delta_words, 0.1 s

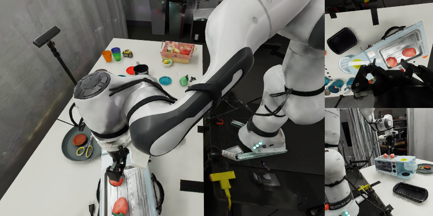R -115 532 196, 3 100 -3, -24 -3 -97, 88. Camera 823, 0 78 63, 100 0 0

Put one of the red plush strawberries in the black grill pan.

R left 28 down 4 near 13 tipaway 1 cw 2 tipleft 1
